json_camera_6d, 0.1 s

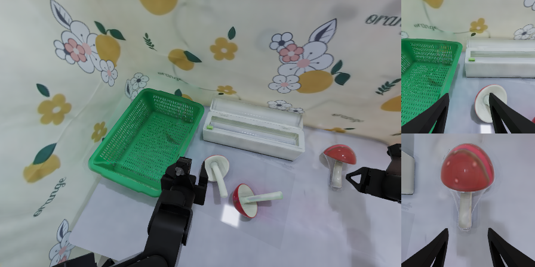R 464 136 524, -3 7 100, 97 25 1, 51. L -20 79 468, 22 -60 77, 97 20 -13, 51. Base. Camera 610, -1 -51 -86
{"right": {"position": [0.464, 0.136, 0.524], "rotation": [0.253, -0.965, 0.074, 0.967, 0.254, 0.012], "gripper": 0.051}, "left": {"position": [-0.020, 0.079, 0.468], "rotation": [0.080, -0.778, -0.624, 0.971, 0.201, -0.126], "gripper": 0.051}, "base": [0.000, 0.000, 0.000]}

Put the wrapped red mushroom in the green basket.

{"right": {"position": [0.470, 0.142, 0.552], "rotation": [0.269, -0.960, 0.080, 0.962, 0.271, 0.022], "gripper": 0.052}, "left": {"position": [-0.020, 0.079, 0.468], "rotation": [0.079, -0.779, -0.622, 0.972, 0.200, -0.127], "gripper": 0.052}, "base": [0.000, 0.000, 0.000]}
